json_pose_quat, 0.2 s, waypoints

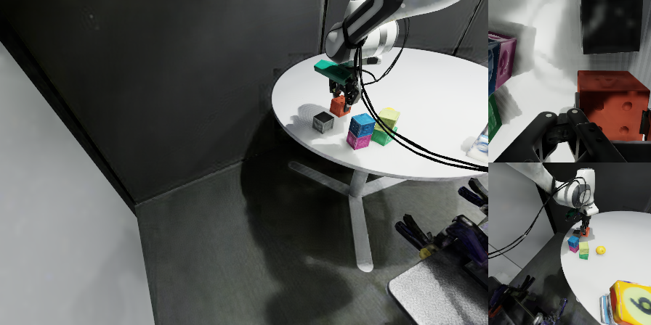R 731 -68 74, 2 1 -100, 100 5 2, 49. Camera 134 551 614, 67 -23 -70, -43 -90 -11
{"arm": {"position": [0.731, -0.068, 0.074], "rotation": [0.002, 0.689, 0.725, 0.010], "gripper": 0.049}}

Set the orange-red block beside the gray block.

{"arm": {"position": [0.739, -0.061, 0.047], "rotation": [-0.001, 0.673, 0.739, 0.000], "gripper": 0.009}}
